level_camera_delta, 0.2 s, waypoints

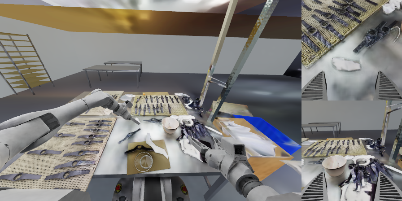R 282 411 331, 0 36 93, 100 2 0, 119. L -133 560 634, 42 82 39, 69 0 -73, 119. Base. Camera 613, 1 49 87, 100 -3 0

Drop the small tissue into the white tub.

R500500500 L498498530500501499501 B500500500
